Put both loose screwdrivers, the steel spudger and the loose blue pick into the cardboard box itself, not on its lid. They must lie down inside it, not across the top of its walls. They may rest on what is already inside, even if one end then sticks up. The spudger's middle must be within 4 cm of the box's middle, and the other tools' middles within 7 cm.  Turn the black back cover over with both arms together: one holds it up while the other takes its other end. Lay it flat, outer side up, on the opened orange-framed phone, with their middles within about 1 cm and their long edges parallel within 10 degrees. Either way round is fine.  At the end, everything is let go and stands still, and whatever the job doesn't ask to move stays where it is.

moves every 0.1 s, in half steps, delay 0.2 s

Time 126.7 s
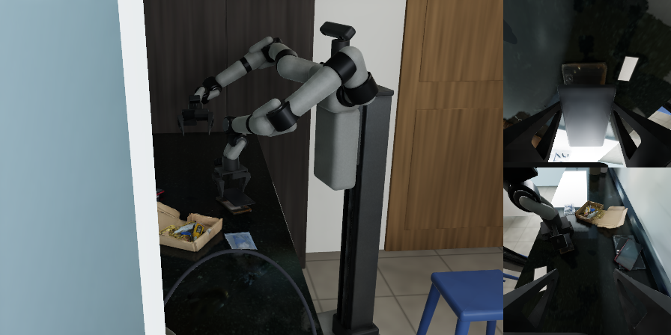C520 R447661770508558419400501491090e521590825 L481704727501600500590499545076e522616673

hold
hold
hold
hold
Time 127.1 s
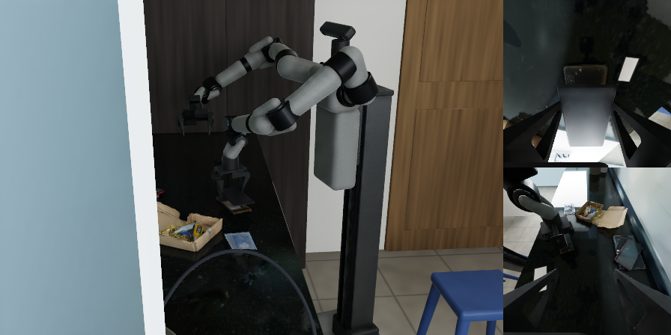C520 R447661770508558419400501491090e521590825 L480704727500600501590499545076e522616675

L493510512
L487518525
L490526526
L502532524
L509530510e496504522
L509524503e496498516
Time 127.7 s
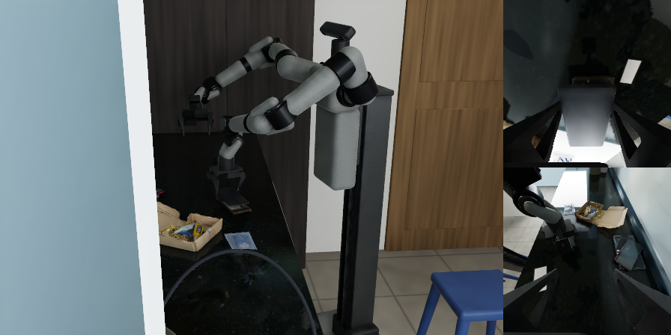C520 R447661770508558419400501491090e521590825 L475706731498600500589502545076e521617679

L508512503
hold
hold
hold
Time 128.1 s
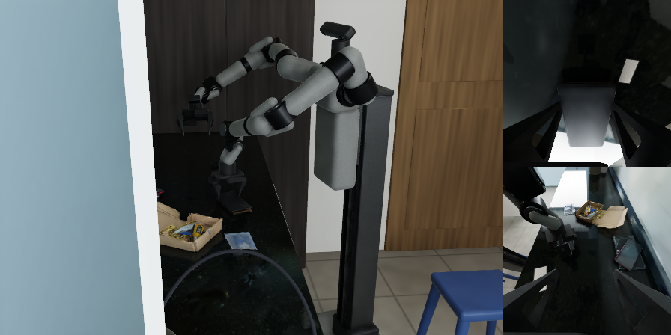C520 R447661770508558419400501491090e521590825 L477710731500600501589500545076e521617680

hold
L502500501498502499514
L503500499498502499513
L501500498498500499508
hold
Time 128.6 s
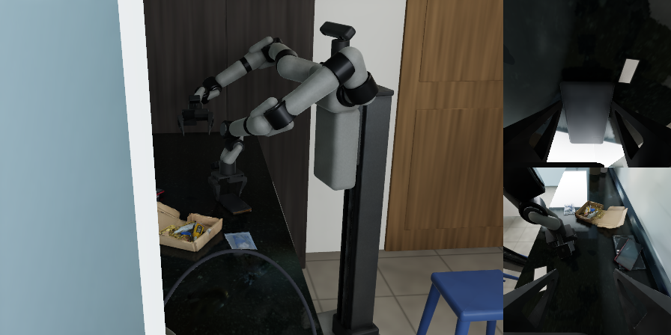C520 R447661770508558419400501491090e521590825 L477710732500600501589500545087e520617681

hold
hold
L502486501
L502472501
L500444500
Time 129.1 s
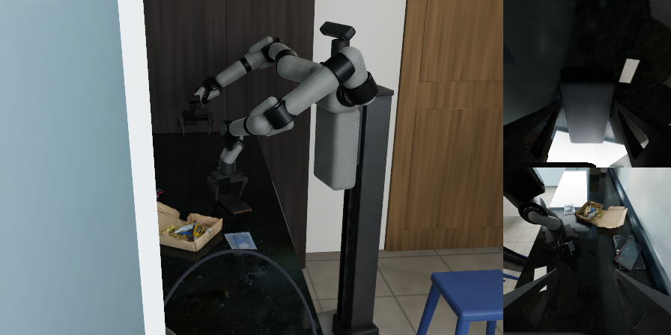C520 R447661770508558419400501491090e521590825 L477709731500600500589500545087e520616681

L496424499
L493418495
L496422494
L496440494e500446494
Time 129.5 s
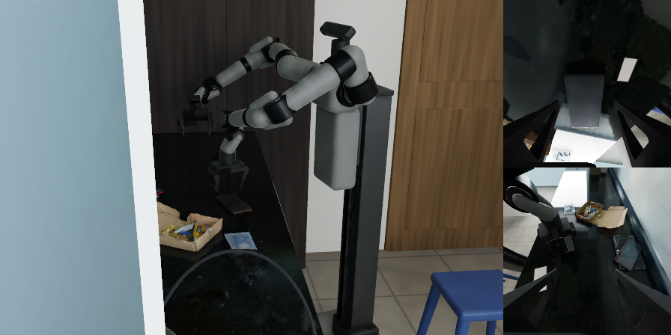C520 R447661770508558419400501491090e521590825 L478697732501600501590499545087e520610679

L494456493e500448500
L492478493
L496494494
hold
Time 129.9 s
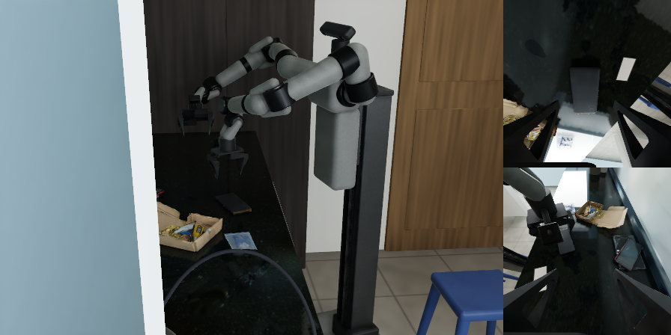C520 R447661770508558419400501491090e521590825 L477687732501600500589499545087e520603678

hold
hold
hold
hold
hold
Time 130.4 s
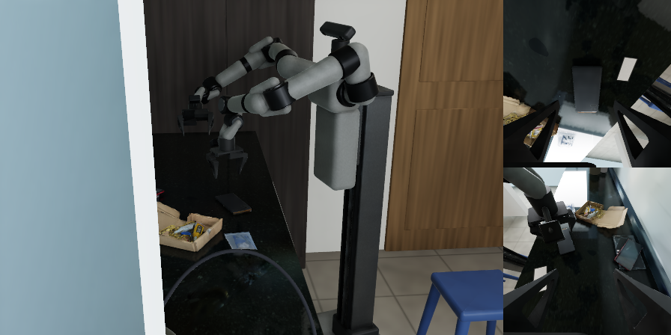C520 R447661770508558419400501491090e521590825 L477688731501600500589500545087e520602678

hold
hold
hold
hold
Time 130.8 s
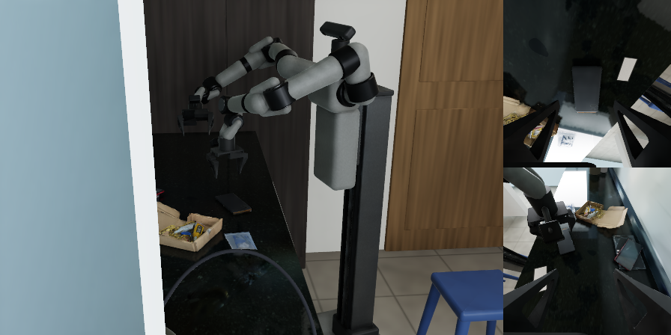C520 R447661770508558419400501491090e521590825 L477687731500600500589500545087e520602678

hold
hold
hold
hold
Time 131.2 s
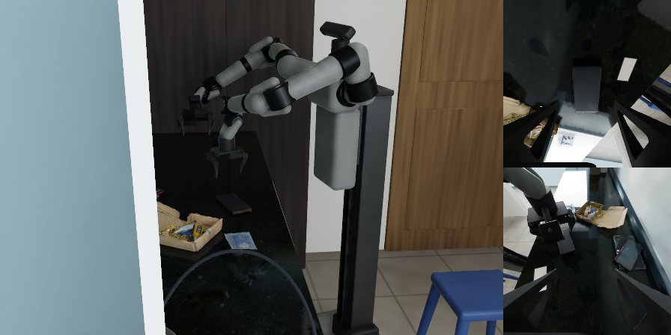C520 R447661770508558419400501491090e521590825 L477687731500600500589500545087e520602678

hold
hold
hold
hold
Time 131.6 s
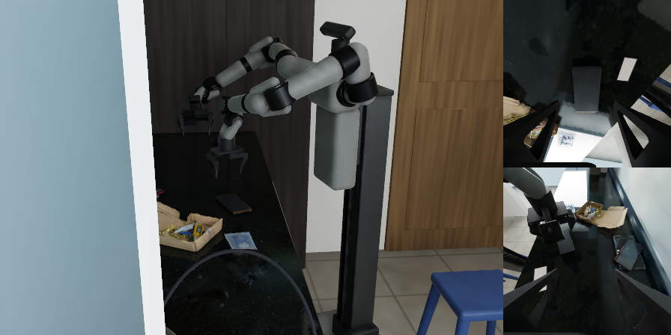C520 R447661770508558419400501491090e521590825 L477687731500600500589500545087e520602678

done
